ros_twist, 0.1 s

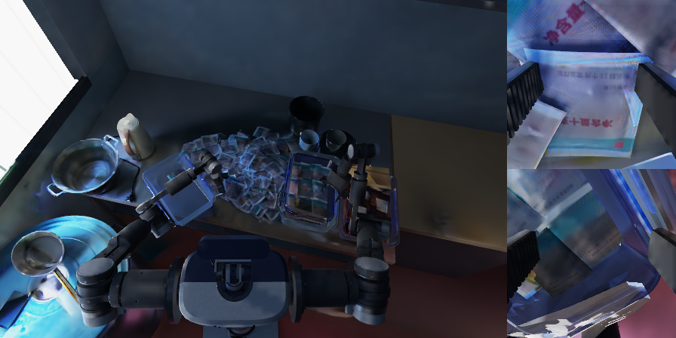R 452 -419 205, -7 2 -100, -73 -69 3, 74. L 589 99 30, 6 -16 -99, -97 -25 -2, 63. Camera -128 -27 1410, 51 -3 -86, -1 -100 2

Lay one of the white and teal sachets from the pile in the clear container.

right_twist: {linear: {x: 0.000, y: 0.000, z: 0.000}, angular: {x: 0.00, y: 0.00, z: 0.00}}
right_gripper: {position: 0.074}
left_twist: {linear: {x: -0.016, y: -0.014, z: 0.030}, angular: {x: 0.00, y: 0.00, z: 0.00}}
left_gripper: {position: 0.058}
